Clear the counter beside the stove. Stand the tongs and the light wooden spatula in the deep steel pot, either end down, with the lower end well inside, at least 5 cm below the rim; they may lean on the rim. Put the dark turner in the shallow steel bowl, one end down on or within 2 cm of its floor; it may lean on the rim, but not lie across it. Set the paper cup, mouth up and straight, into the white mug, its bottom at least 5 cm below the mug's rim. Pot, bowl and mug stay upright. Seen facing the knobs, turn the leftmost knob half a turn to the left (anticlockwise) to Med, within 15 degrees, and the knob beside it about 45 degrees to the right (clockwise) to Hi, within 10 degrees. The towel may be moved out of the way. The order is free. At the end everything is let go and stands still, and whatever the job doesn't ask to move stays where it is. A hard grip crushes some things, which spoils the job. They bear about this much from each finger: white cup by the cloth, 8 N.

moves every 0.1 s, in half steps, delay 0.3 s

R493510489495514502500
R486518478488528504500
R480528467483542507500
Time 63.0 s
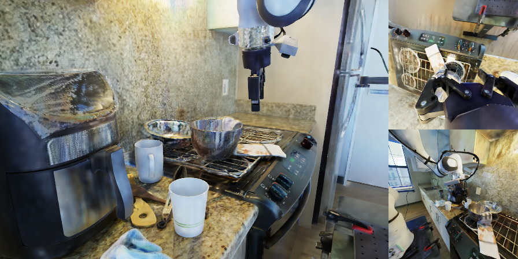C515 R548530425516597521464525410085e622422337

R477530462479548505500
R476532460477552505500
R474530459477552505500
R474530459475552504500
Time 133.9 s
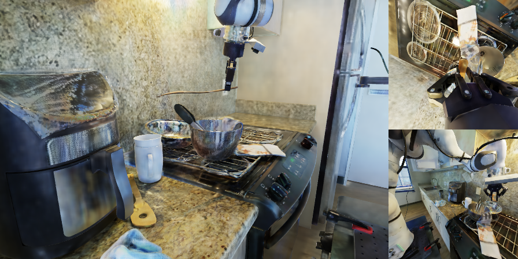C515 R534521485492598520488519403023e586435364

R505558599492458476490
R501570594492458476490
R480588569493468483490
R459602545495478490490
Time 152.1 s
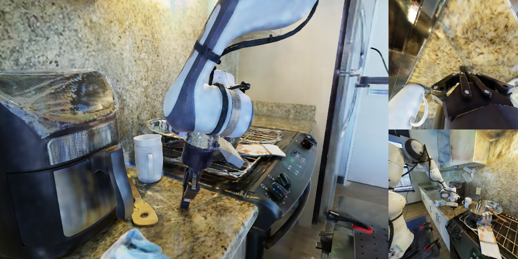C515 R494589390477597499509501400001e566443341

R472454526491532482532
R472474531491540478523
R473490535492544476514
R471500541495546473505
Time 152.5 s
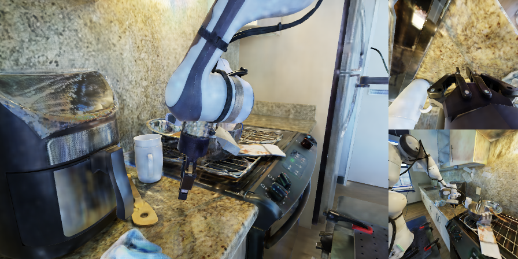C515 R492581392481598500502501400027e569440339

R471508547495546471500
R476514538498532476500
R476514538500530477500
R481514536500528477500
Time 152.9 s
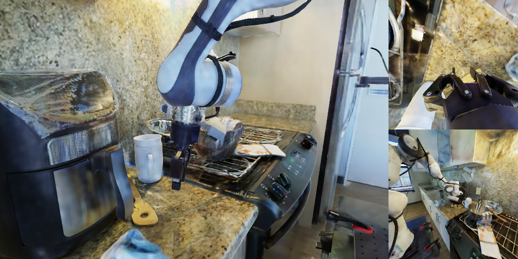C515 R490577395487599498483495402046e569440337

R482512534500526477500
R486510529501520479500
R486510527502518482500
R488510528500518481500
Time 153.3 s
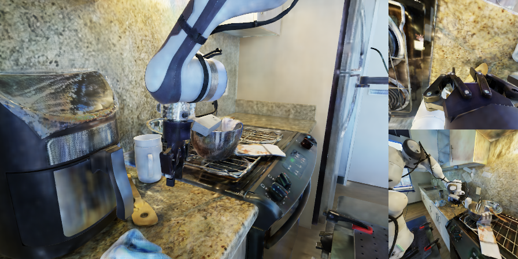C515 R487576399495600496465495407046e563445336

R490510528501520479500
R489510530501520479500
R493512527500516481500
R496514524501510485500
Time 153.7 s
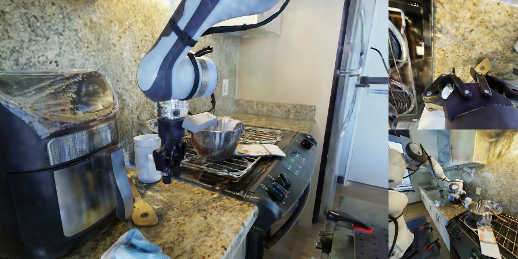C515 R485576401499600496457495410046e561447336

R500514519502504488500
R501514515502502488500
R502512511502502488500
R502512511502502488500
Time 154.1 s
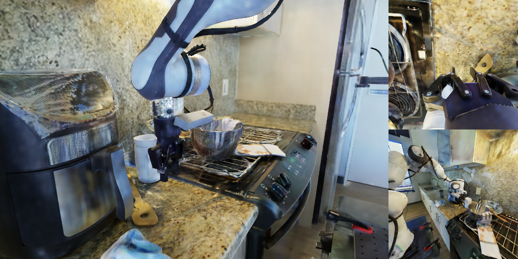C515 R483575403502600495449497414046e558450337

R500512511501500492500
R499510508
R499506504
hold
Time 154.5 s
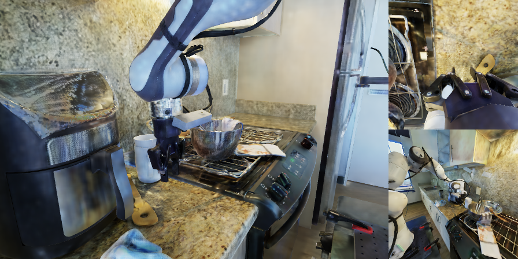C515 R484576404506600495448499414046e557452337

R498498495
R498498495
R499498496
R501498496
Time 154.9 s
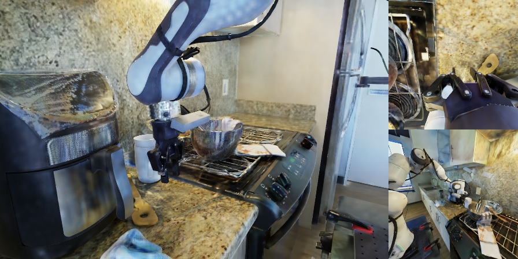C515 R484578405508600496448500414046e555453338

R501496496
R501496496
R501496496
R501496496
R501496496
R493496485500490511460
R485496471502480524460
R480498461503468535460
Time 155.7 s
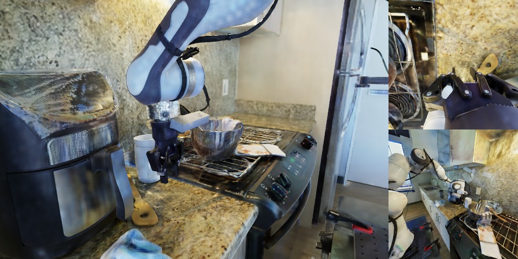C515 R483578405508600495449500414046e556453338

R482502455502464541469
R486502455502462543478
R489500460504462544488
R493500466504460544500
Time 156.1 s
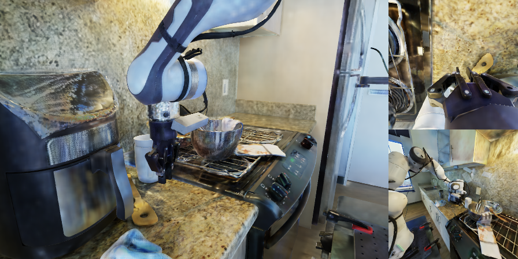C515 R479577402499600496457496410018e558451338

R494498468506460542500
R497498471506462542500
R497498471509462541500
R499502472509462541499
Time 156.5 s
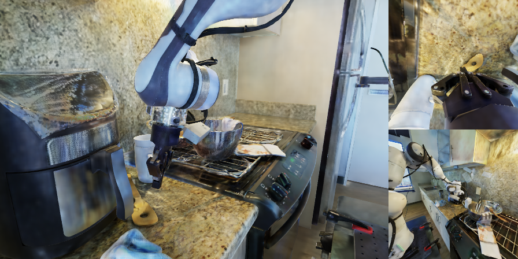C515 R474578394479598494477489403001e562446340

R501504473509462539499
R499508472510464537499
R499512472512464538499
R496520469512464538499
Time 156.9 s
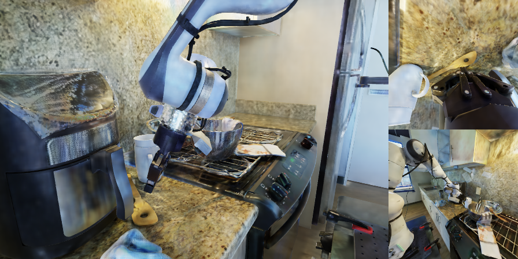C515 R470577387459591488499486401001e566443345

R494526462511464536499
R491532459509466535499
R489538458507466534499
R488554473505478523499
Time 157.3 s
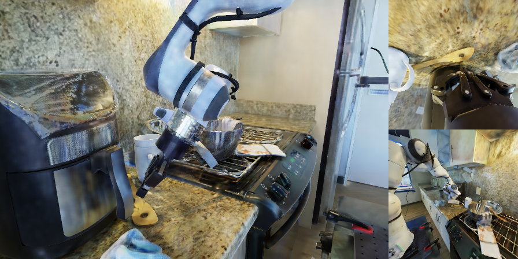C515 R467576382445582482518490402001e567443349

R490566486505488510499
R490568499505496504499
R486564504
R487560506
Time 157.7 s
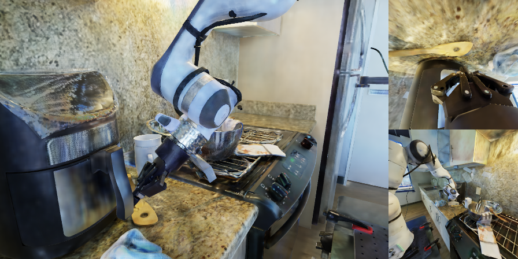C515 R463577374435571473536497407001e567444351

R490558509
R496550511
R498550512
R499548510
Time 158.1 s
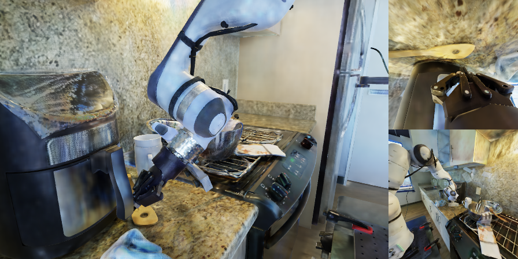C515 R460582371434570472538498408001e563447352

R500546511
R501546509
R503546510
R503546510
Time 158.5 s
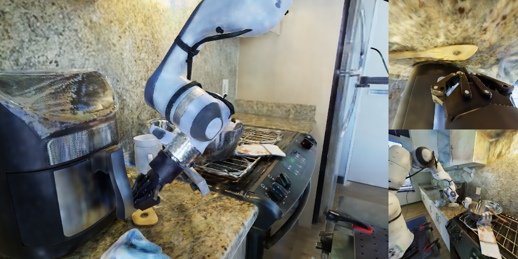C515 R459584371434570472538498408001e561449352

R505544510
R505542510
R507540511
R509538512
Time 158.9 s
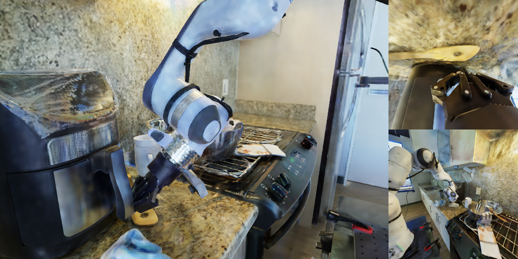C515 R458585371434570471538498408001e560450352

R509538510
R511536510
R509534510
R506524508
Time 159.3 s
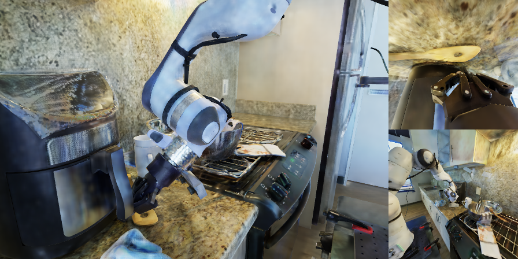C515 R457586371434570472538498408001e560451352

R502512507
R503510503
R506510502
R506510502
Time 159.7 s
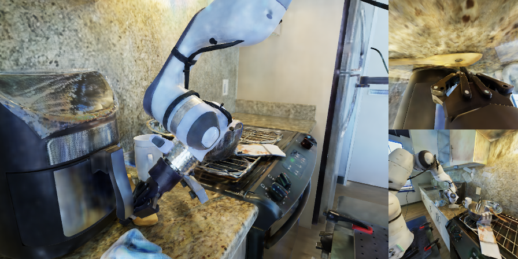C515 R458589372434570473537500407001e558453352

R506510500
R506510500
R506510500
R506510502
R506510500
R506510500
R514506503501502496499
R520500503503502492499
R530502506503502491499
R540502508504504489499
R550502515505506485499
R560502521505508480499
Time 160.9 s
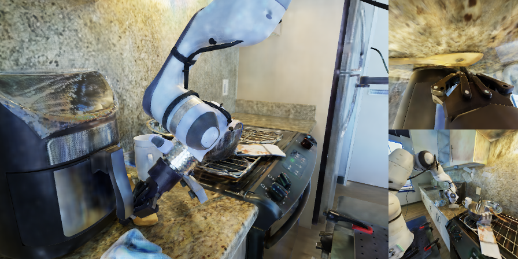C515 R458589372434570473538500407001e558453352

R553502531505508479499
R500500500500500500499
R500500500
R498500495
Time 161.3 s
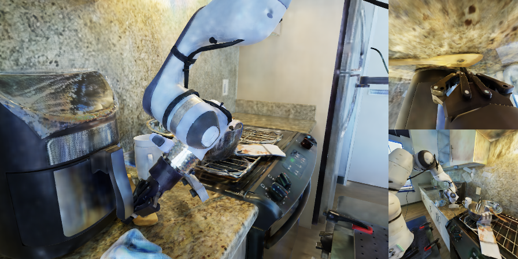C515 R459589374435571475536501407001e558452351

R498500495
R498500493
R500498494
R501498496
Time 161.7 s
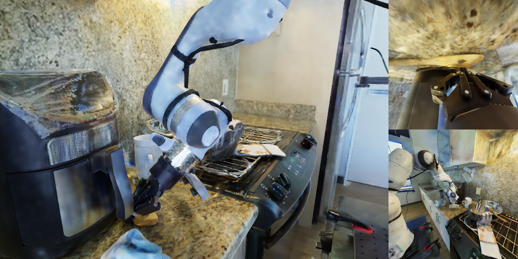C515 R459589374435572476536501407001e558452351

R507498498
R511498500
R516498502
R522498504
R524498504
R528498506
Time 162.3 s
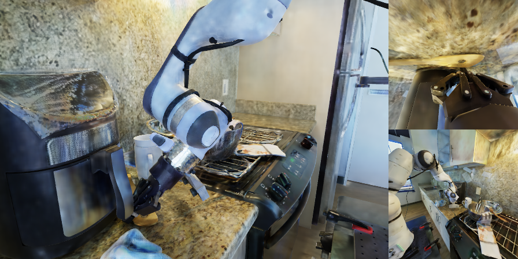C515 R459589374435572476536501407001e558452351

R533498508
R539498510
R543498511
R543498511
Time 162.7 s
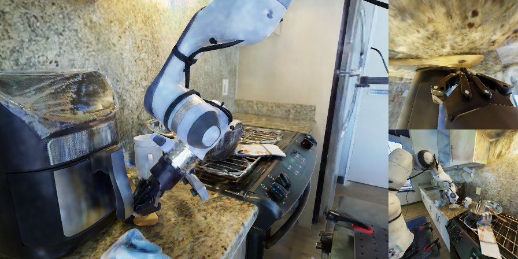C515 R459589374434571475537501407001e558452351

R542498508
R538498507
R537498504
R537498504
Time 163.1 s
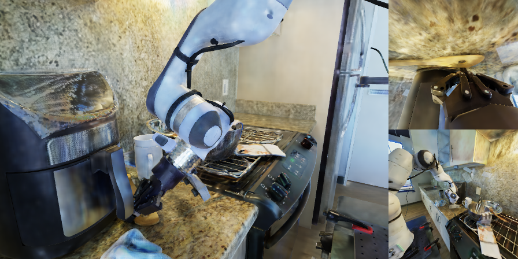C515 R460589375434570475537501407001e558452352

R537498504
R537498504
R537498504
R537498504
R537498504
R537498504
R537498504
R537498504
R529498502
R523496502
R517496500
R511496498
R506496496
R499496496
R499496496
R499496496
R499496496
R499496496
R499496496
R501496498
R502496501
R502496501
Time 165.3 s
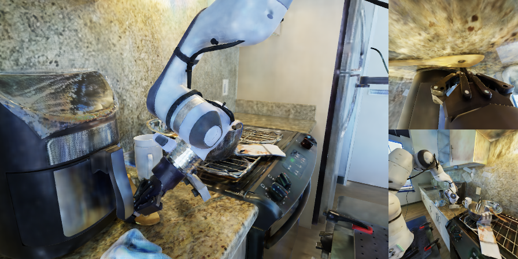C515 R460589375434570474537501407001e558452352

R502496501
R504496501
R504496501
R504496501
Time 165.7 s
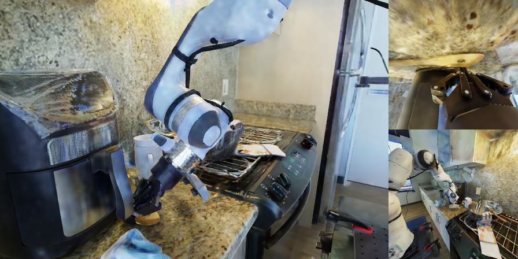C515 R459589374434571475537501407001e558452351

R504496501
R504496501
R504496501
R504496501
R502496501500500500514
R502496501500500500511
R502496501500500500507
R501496498
R501496498
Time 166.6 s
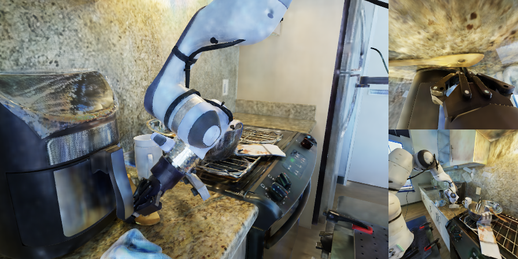C515 R460589375435572475536501407008e558452351

R501496498
R501496498
R501496498
R501496498
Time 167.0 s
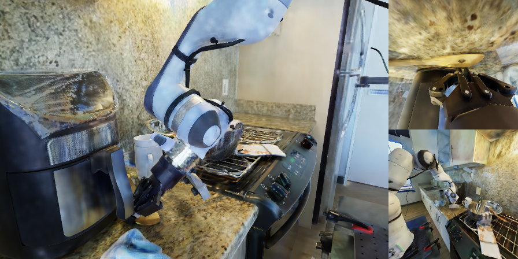C515 R460589375435572475536501407011e558452351

R499496497
R498496499
R498496499
hold
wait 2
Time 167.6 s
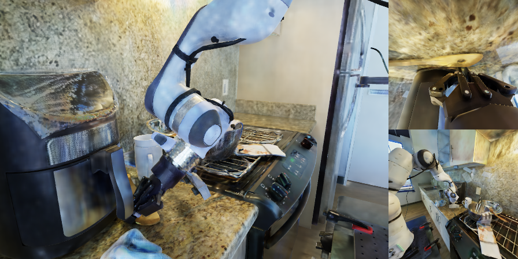C515 R460589375435572475536501407011e559452351

hold
R499504497498502499500
R497506497
R499506497
R501504498
R506504500499502497500
R514504503499504496500
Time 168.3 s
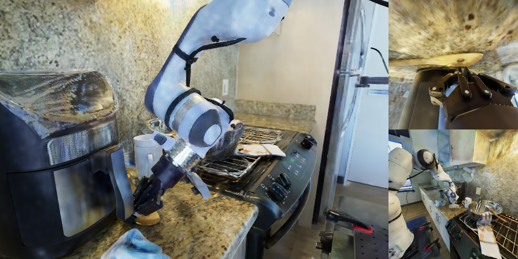C515 R460588375435572475536500407011e559452351

R521504507501506492500
R528502512504506489500
R519502526507512486500
R510502533508516484500
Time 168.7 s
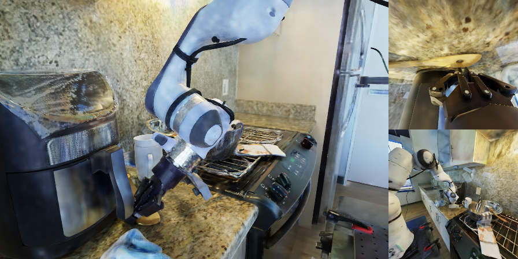C515 R461589374435572475535499406011e559451351

R497502539508518484500
R485502543508518484500
R476502549507518486500
R473504554507520486500
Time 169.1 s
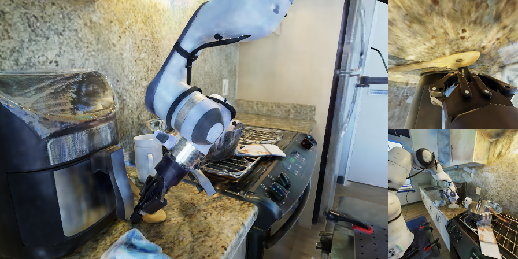C515 R464589377439576479530498405011e560450351

R474508556507520486500
R476514557507520486500
R480520557508518484500
R483522555507518481500
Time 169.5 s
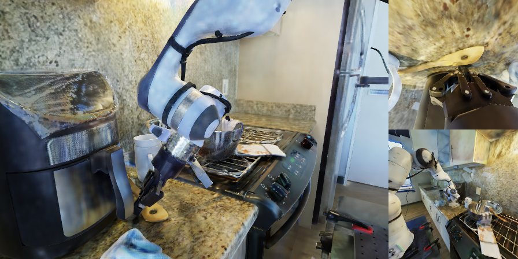C515 R463587382443581485522498403011e560450349

R497524545507512481500
R509522535509506482500
R520520522508504484500
R528518510508502484500
